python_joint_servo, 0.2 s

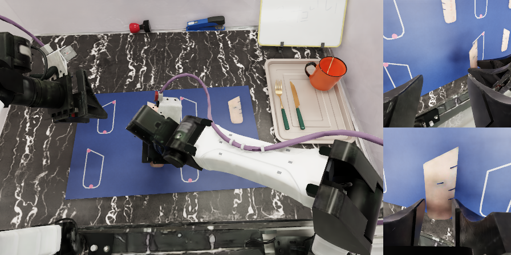R joints 62 110 86 -36 13 55, 228 99 87, 42 32 -85, 12 -95 -30, 38. L joints 6 82 74 -58 30 -4, 293 248 183, 39 -47 -79, -6 -87 49, 60. Camera 2 -1 702, 44 2 -90, 2 -100 -1
right.servo_j([1.076, 1.925, 1.495, -0.623, 0.218, 0.960])
right.gripper.move(0.038)
left.servo_j([0.107, 1.431, 1.289, -1.007, 0.530, -0.066])
left.gripper.move(0.060)

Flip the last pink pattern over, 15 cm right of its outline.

right.servo_j([1.157, 2.112, 1.754, -0.883, 0.360, 1.052])
right.gripper.move(0.034)
left.servo_j([0.139, 1.354, 1.307, -1.092, 0.364, 0.001])
